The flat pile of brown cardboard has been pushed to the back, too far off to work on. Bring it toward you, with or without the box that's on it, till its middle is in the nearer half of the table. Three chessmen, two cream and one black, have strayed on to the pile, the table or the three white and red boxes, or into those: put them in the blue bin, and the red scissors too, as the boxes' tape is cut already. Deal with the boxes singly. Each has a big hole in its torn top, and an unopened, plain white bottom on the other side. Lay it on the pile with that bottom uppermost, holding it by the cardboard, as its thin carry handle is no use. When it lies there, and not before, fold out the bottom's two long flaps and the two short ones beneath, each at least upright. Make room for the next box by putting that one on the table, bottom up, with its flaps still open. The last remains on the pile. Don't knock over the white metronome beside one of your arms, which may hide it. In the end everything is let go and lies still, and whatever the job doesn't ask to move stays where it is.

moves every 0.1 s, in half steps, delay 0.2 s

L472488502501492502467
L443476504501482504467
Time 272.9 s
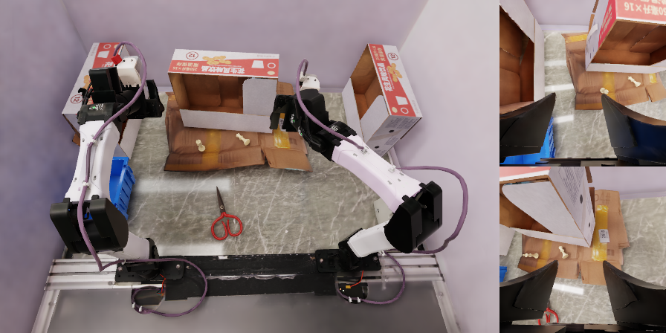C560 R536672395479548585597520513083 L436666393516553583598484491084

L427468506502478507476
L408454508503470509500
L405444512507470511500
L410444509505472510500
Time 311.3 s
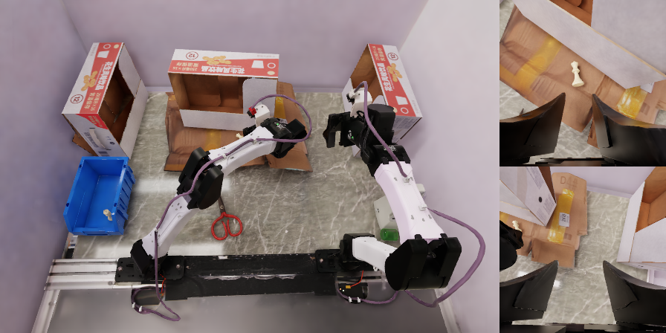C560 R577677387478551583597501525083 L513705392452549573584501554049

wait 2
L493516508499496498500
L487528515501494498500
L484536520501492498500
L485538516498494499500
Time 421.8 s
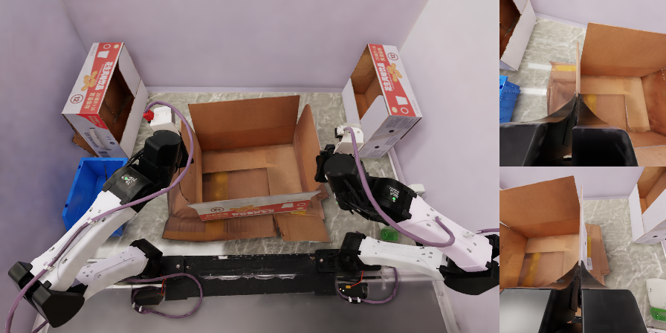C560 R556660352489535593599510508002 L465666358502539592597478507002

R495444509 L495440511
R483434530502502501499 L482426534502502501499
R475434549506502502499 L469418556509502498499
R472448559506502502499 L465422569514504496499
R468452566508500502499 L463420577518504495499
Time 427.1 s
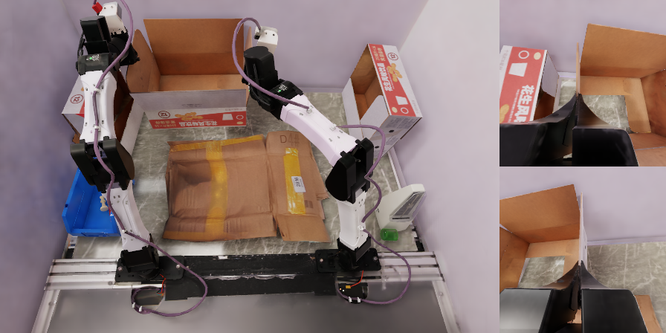C560 R510652427493525597599516504002 L420653438505535594598482502002

R496504493 L503484497
R498504493 L501492496
R498506493 L501498496
R498504493
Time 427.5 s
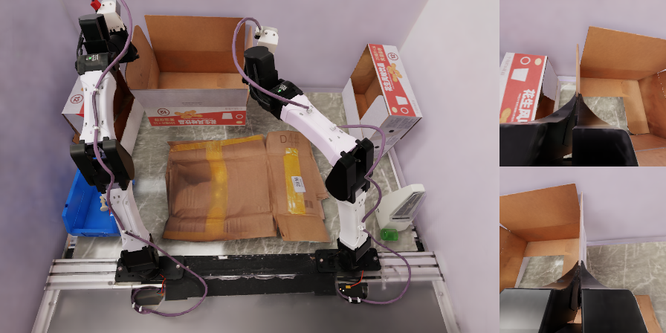C560 R510651427493524597599516503002 L420650439505531595598482500002

R498504493
R497498495 L501504498
R501498496 L501506498
R501496496 L498506499
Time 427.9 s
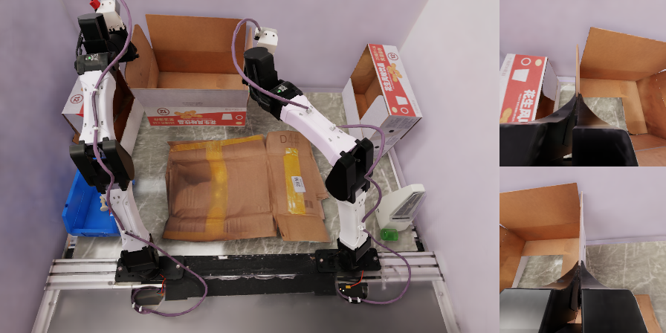C560 R510653427493525597599515503002 L420649438506530595598482500002

R501496496 L496506499
R501498496 L494506498
L496506499
L496506499
L496506499
L496508501
L498508501
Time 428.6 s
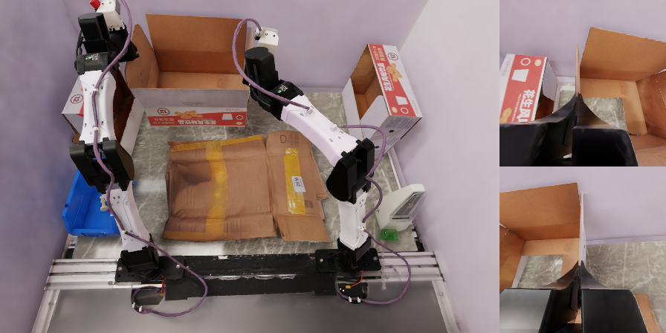C560 R511652427493525597599515503002 L420649438506530595598482500002

L498508499
R490510514501500496499 L489530516499502498499
R481520523502502492499 L481552530502502492499
R482546532498502491499 L482580539498502493499
R482570541494502492499 L480608546492500493499
R482582541490500493499 L482606541490500493499
R483592543489500495499 L481616544487500494499
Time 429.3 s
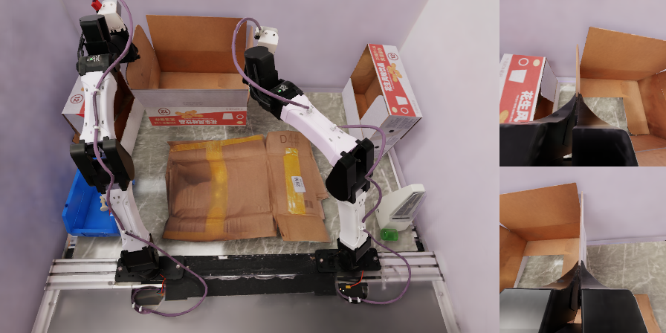C560 R511653427494525597599514503002 L420651439506530595598482499002

R483592543488500497499 L483622543487500494499
R488590542488500499499 L485620544487500494499
R489576536490500499499 L485604535489500495499
R490570535492500500499 L487596531488500497499
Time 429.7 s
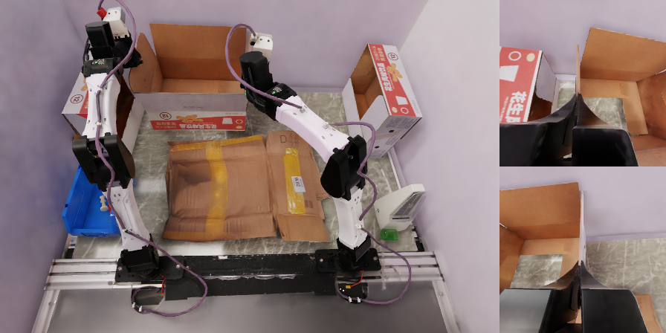C560 R509661430495530595599512502002 L420660442507534594598481500002

R491564531492500500499 L487588530490500497499
R493564531492500500499 L488588528490500497499
R493560529494500500499 L488584526490500497499
R492558529494500500499 L488582526490500497499
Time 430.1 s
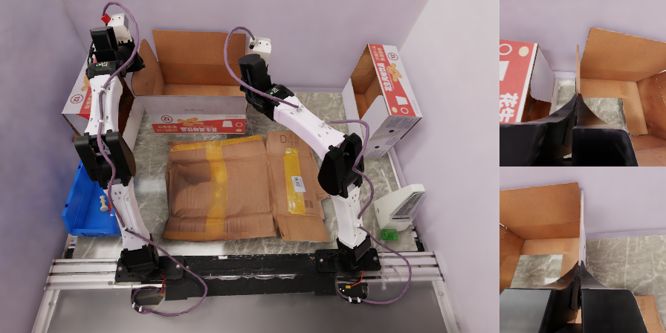C560 R509666432495533594599511501002 L419666444507537593598480500002

R492556529494500498499 L489578524492500498499
R492558529494500498499 L489580524490500497499
R492558529494500498499 L489580524490500497499
R493558529494500500499 L489580524490500497499
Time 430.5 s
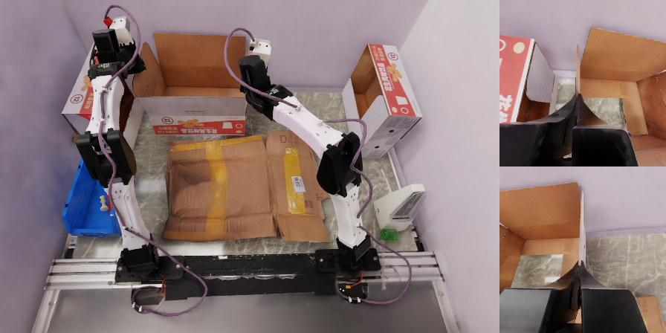C560 R509669433495534594599512501002 L419669445507538592598480501002

R494552527 L489572522492500498499
R493544525 L490564520494500498499
R493540523 L491558518
R493538523496500499519 L491556516494498498519
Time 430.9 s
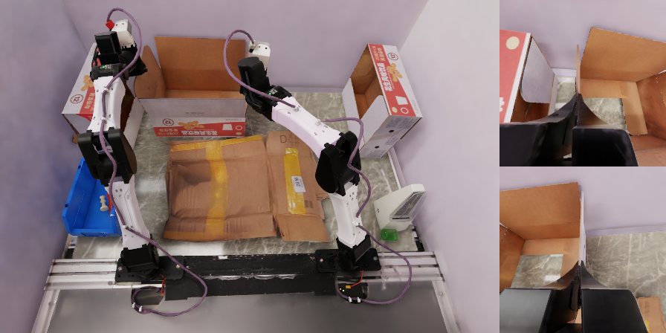C560 R509672433495536593599512501002 L419673446507540591598480501002

R493538523496500499519 L491556516494500498519
R493538523496500499517 L491558516494498498516
R496536520 L494568507487498494500
R498528514 L496570501483498493500
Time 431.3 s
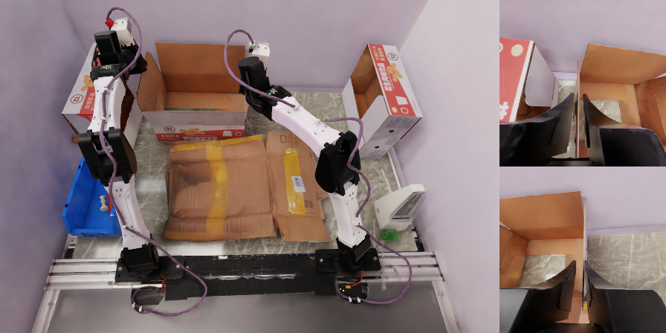C560 R508673434493536593599512502019 L418671448507536593598482500019

R498510508 L498556493485498494500
R497492503 L498534491489498495500
R498486501 L501514490493500496500
R500488500 L502498492
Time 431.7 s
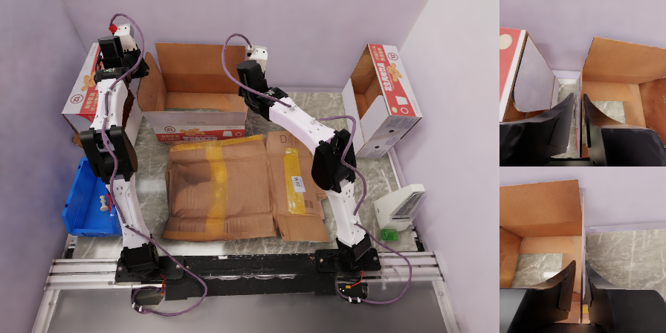C560 R508679436494539592599510502020 L418679450507540592598481501020

R500494500 L502496494
L502494494
L503492497
L502490499
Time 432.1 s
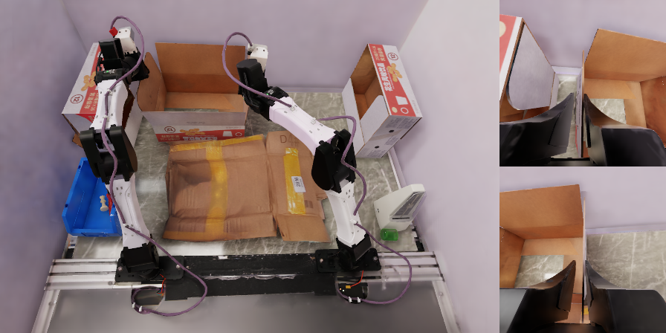C560 R508678436494538592599511502020 L418681449507542590598480502020

L502488499
L502488501
L502488501
L502486501
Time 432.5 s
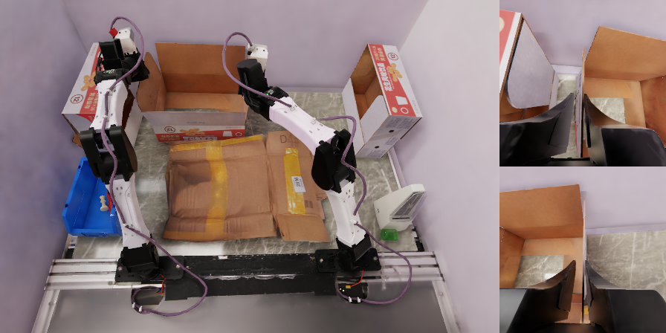C560 R508678436494538592599511502020 L418682448507543590598479502020

L502488501
L502488501
L502488501
R507460471 L494446477
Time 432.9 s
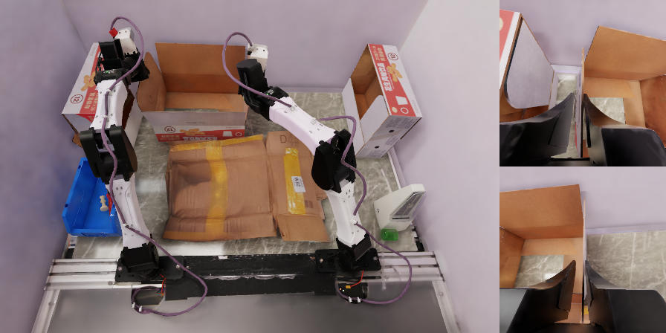C560 R508678436494538592599511502020 L418682448507543590598479502020

R512420445 L486404454
R521386423501500498528 L481368432
R523390430502502501528 L484372441506500502500
R523374423504502501521 L488366434506500500500
R543420446499506489500 L515422427499504489500
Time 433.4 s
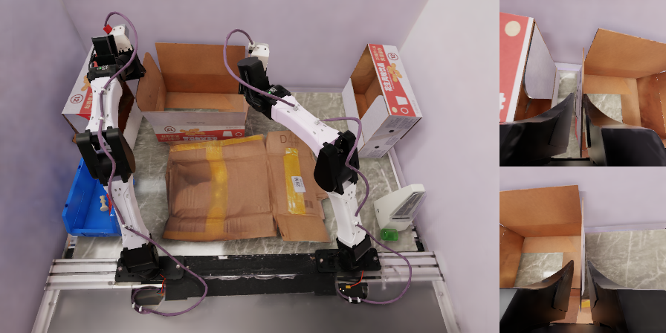C560 R509672432494539592599510502037 L415673444507544590598478503020

R562468466490510476500 L533474416490508478500
R577500481485512466500 L546504407486510469500
R584514489483512459500 L552512407485510464500
R595514497482514455500 L553512411489510461500
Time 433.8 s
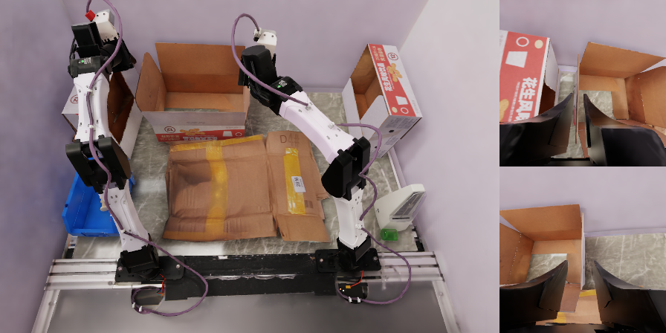C560 R512658426495536593600510501048 L416659434510541591597474501020

R598516502482514455500 L554510416490510462500
R597520504483514453500 L555510418493510460480
R593530504481514451500 L555508420495510461480
R589542503477512450500 L554508424495510461488
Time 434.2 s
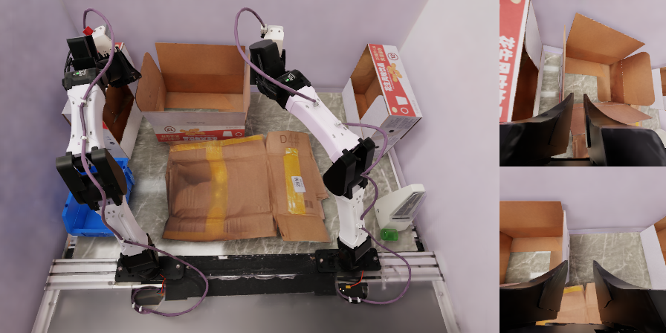C560 R524656427506540591600496495048 L423660419521545587590457501016

R588542505477512450500 L554510424495510461500
R588540505477512450500 L554514424495510461500
R588538505479514450500 L554520424493510460500
R590536506479514450500 L554524424493512460500
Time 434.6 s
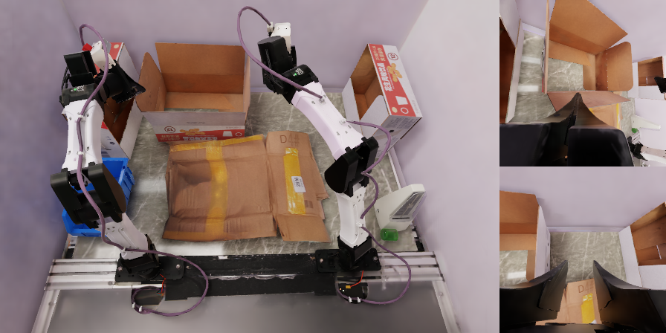C560 R536657428518543589597478491048 L430661406531544584581442500000

R590534506479514452500 L553526426493512460500
R588534507479514452500 L552530430493512460500
R588536507477514451500 L552536430493512460500
R588536505475514449500 L552538430493512458500
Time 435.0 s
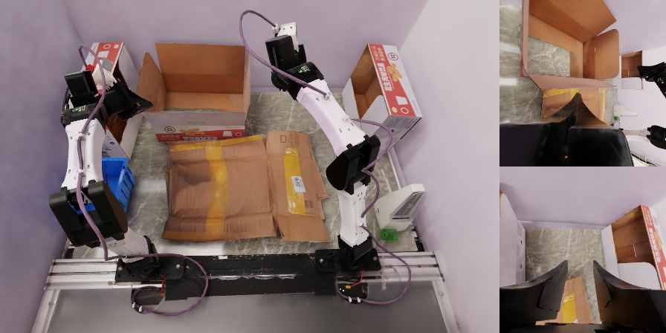C560 R547658430530543585591461487048 L437663393542540581569428500000

R586534505477512451500 L549540433493512460500
R589532503477514451500 L549540433493512460500
R591536504475514451500 L548540435493512460500
R584532506478514454500 L546542436495512461500
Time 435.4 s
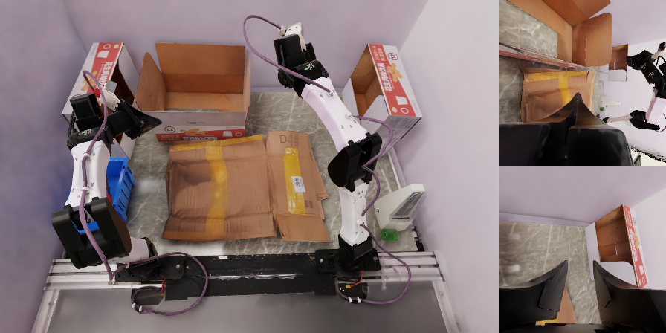C560 R559659431542541581582445485048 L443669382552535578555416501000

R583530508481514453500 L546546434493512460500
R583530510481514453500 L545546434493512458500
R581530509480514455500 L544544436493512460500
R589520510483514453500 L531528457496510472500
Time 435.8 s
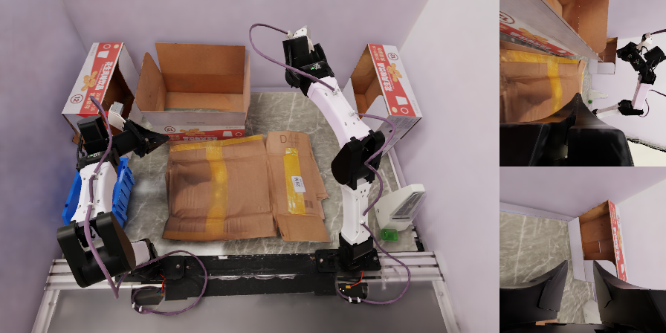C560 R571661432554538575570430485048 L450675372560528575539408503000

R597518510481516451500 L519510478501508484500
R579520507483514458500 L508502494502506492500
R582508505484514456500 L506508495500504494500
R583502508486514454500 L504514495497504495500
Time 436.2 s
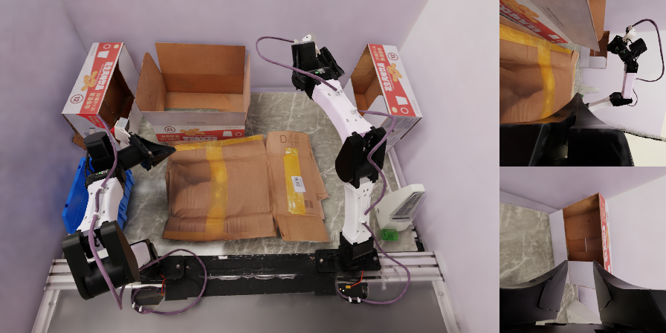C560 R583664435565532569554417488048 L453678366566521573527404504000

R572506504487512459500 L504516495497502497500
R578504504487514459500 L504518495495502496500
R574498503489514461500 L503514497
R570498504488512463500 L500510500
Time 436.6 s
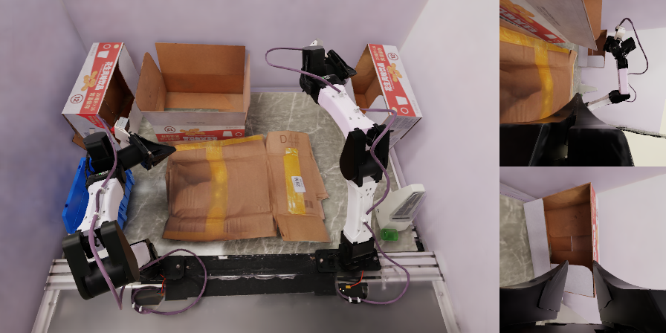C560 R595665436573523564537408491048 L454678365567519572525403502000

R550502500490510472500 L499506502
R542506500491508474500 L499504502
R535512502490508478500
R533520501488508478500
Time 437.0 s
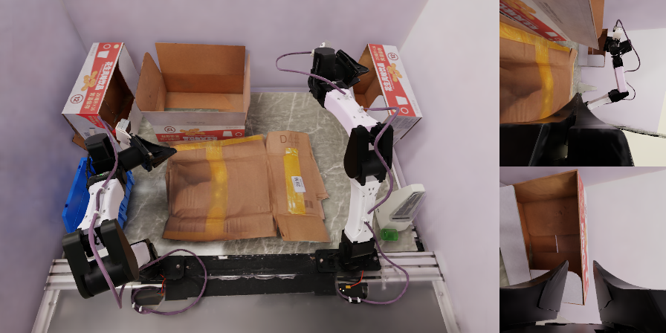C560 R604663437579514560523403492048 L454679365567520571524403504000

R535522502487508480500
R531530501486508483500
R526534504486506485500
R522534502486506485500
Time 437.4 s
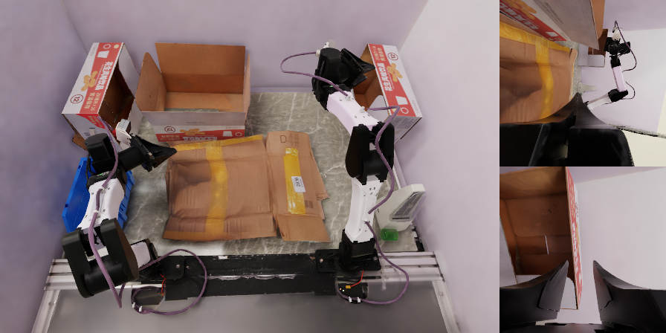C560 R609661438581507558515401491048 L454679365567520571524403504000

R522536502486506485500
R520536502485506487500
R514536502486504490500
R510536501487502494500
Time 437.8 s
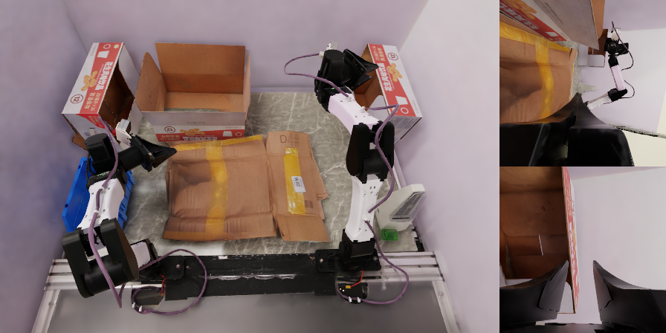C560 R612660438582503557509401493048 L454679365567520571524403504000

R506536500489502495500
R504536499488502497500
R504536499488502497500
R504538499488502497500
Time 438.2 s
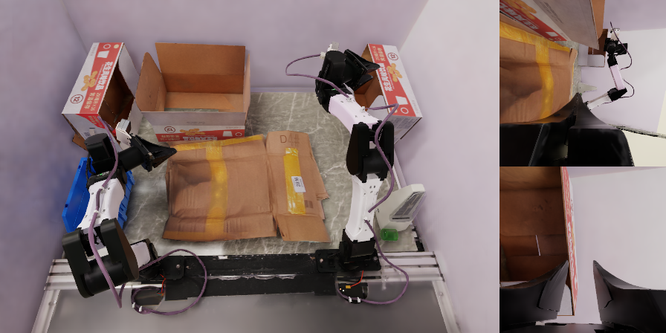C560 R613660438583502556507400493048 L454679365567520571524403504000

R504534499488502497500
R504526501492502498500
R502512501
hold
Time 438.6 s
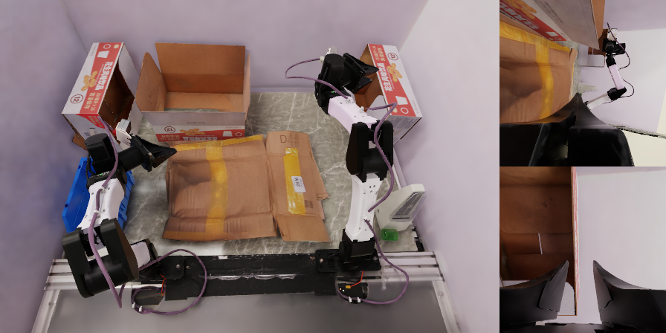C560 R613664438583503556506400497048 L454679365567520571524403504000

R499494498
R499494498
R498494499
R498494499
R498494499
R498496499
R498494499
R498496499
R500496500
R524500503502496501500
R546504507504494501500
R548506508504494501500
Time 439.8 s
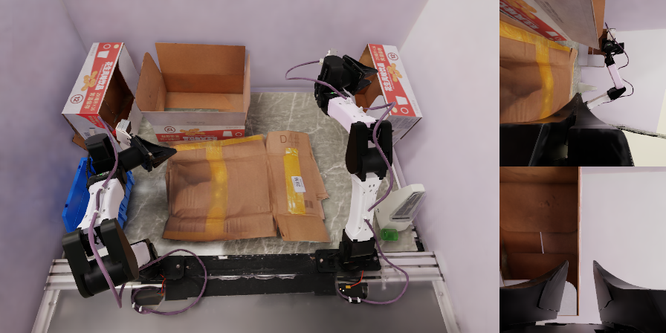C560 R614666438584503555505400498048 L454679365567520571524403504000

R552500513504494501500
R542492519506494502500
R533490522504492501500
R523492521504492501500
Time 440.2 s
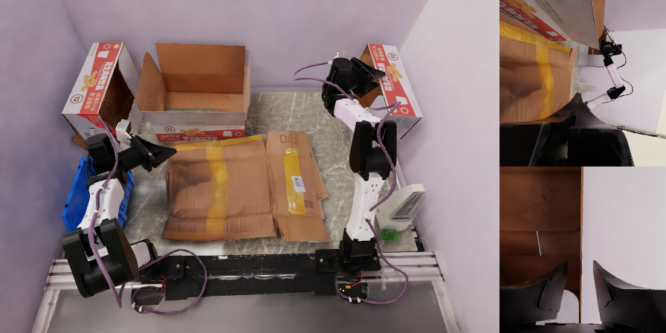C560 R622668438585504553506400498048 L454679365567520571524403504000

R522492523502492501500
R518492524502492501500
R517494526502492501500
R518498524502492501500
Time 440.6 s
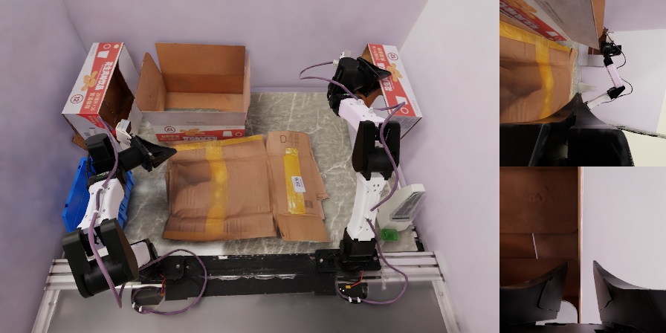C560 R626667439584504554506400497048 L454679365567520571524403504000

R518502524500494500500
R518504524500494500500
R516502523500494500500
R510500522500494500500
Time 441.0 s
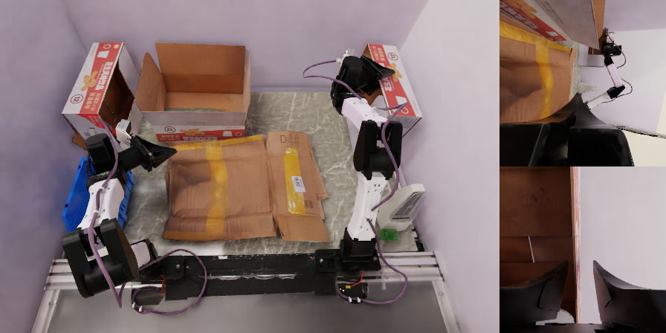C560 R629667440584503554506400496048 L454679365567520571524403504000

R505500518500494500500
R501498519500494500460
R501500517500494500460
R501500517500494500463
